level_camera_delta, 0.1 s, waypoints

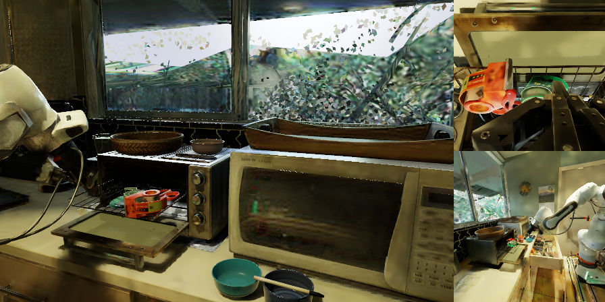R -341 231 750, 22 81 55, -92 -1 38, 0. Camera 447, 0 17 98, 100 0 0

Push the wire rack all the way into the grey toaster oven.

R500501507502498498501
